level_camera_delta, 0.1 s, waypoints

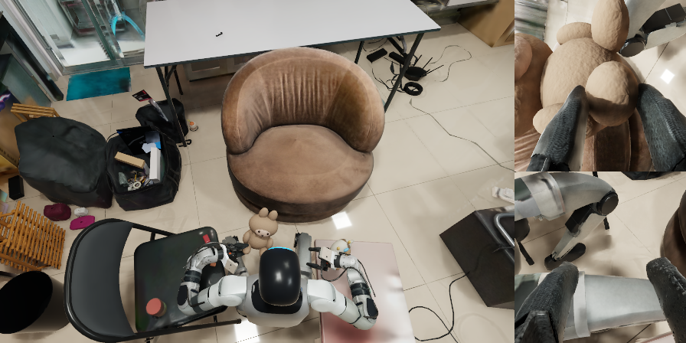R 219 1145 345, -82 49 28, 30 -5 95, 50. L -61 1109 368, 84 45 30, -31 85 -43, 29. Camera 1637, -1 82 57, 100 1 0

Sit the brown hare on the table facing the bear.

R481468512502504531499 L514497499509518508471
